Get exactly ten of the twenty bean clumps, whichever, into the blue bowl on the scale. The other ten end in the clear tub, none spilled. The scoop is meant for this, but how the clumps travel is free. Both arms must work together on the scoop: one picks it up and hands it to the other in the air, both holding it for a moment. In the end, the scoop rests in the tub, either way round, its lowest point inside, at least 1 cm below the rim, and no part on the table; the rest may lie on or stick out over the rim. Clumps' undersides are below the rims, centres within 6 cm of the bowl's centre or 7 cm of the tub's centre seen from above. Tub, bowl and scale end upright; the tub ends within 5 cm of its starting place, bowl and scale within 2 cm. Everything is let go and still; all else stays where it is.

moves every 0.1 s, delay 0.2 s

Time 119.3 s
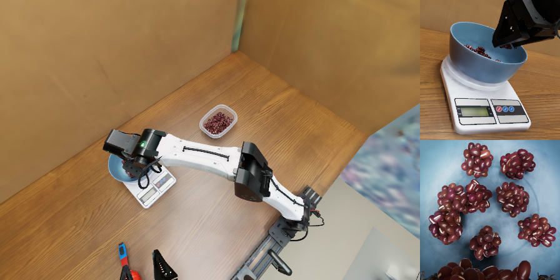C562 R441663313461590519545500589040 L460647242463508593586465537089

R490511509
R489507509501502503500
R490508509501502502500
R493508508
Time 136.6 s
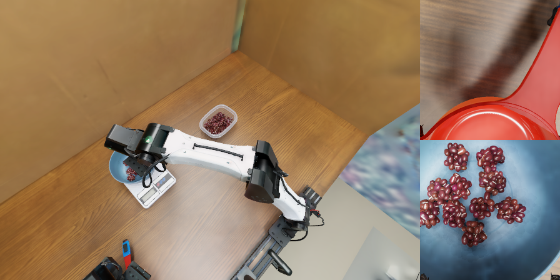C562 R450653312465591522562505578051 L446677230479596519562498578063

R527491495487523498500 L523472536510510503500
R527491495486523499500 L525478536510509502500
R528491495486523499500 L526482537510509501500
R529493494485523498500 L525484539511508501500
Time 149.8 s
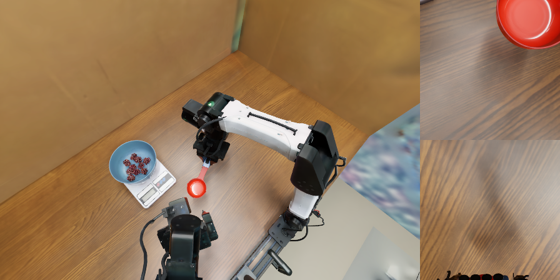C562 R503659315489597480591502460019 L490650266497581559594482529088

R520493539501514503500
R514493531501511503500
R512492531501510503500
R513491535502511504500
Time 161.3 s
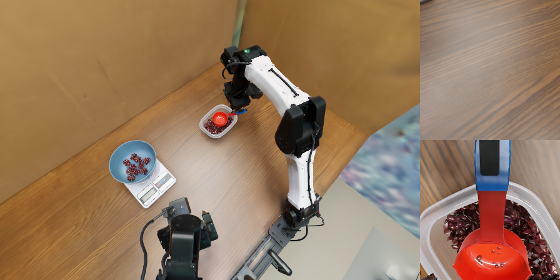C562 R527658373493599511535513407043 L490650266497581558594482529088

R501484502505501501500
R501494501
hold
R500502499
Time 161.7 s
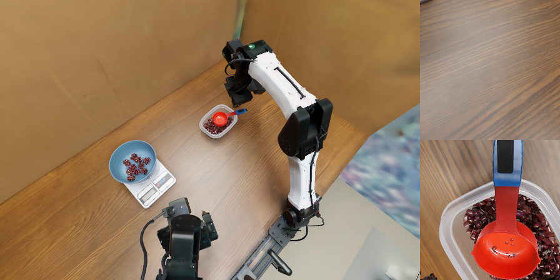C562 R527651374492598518533520408043 L490650266497581558594482529088

R499502499
R500502499
R500502499
R500502499
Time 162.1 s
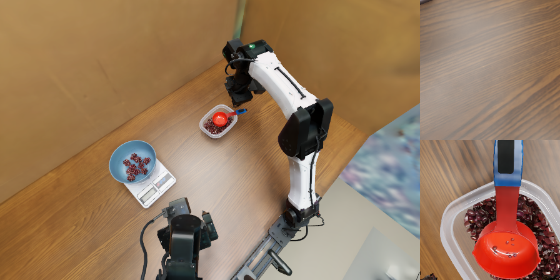C562 R528651374492598518533520408043 L490650266497581558594482529088

R500502499
R500502499
R500502499
R500502499
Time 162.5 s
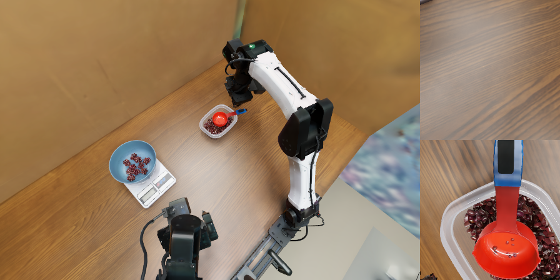C562 R528651374492598518533520408043 L490650266497581558594482529088

R500502499
R501502499
R501502499
R500502499
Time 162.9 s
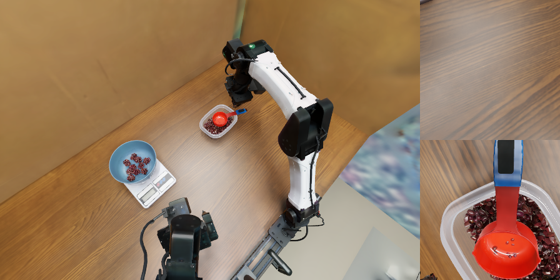C562 R528651374492598518533520408043 L490650266497581558594482529088

R500502499
R500502499
R500502499
R500502499
R500502499
R500502499
done
